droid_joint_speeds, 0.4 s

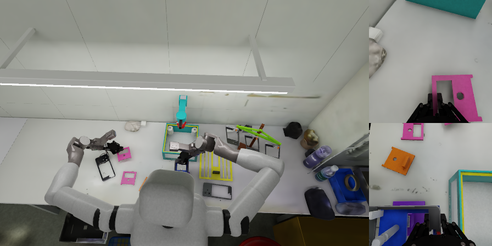R joints 88 44 -100 -108 53 41 36, 365 -15 136, 1 51 -86, 100 0 1, 22. L joints -51 64 68 -58 -38 -6 -66, 476 372 42, 25 -66 -71, -93 -36 0, 8. Camera -126 -46 1235, 57 1 -82, 3 -100 1

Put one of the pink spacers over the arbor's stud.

[0.00, 0.00, 0.00, -0.01, -0.01, 0.00, -0.02, 0.47, 0.01, 0.17, 0.00, -0.53, -0.03, 0.21, 0.16, 1.00]
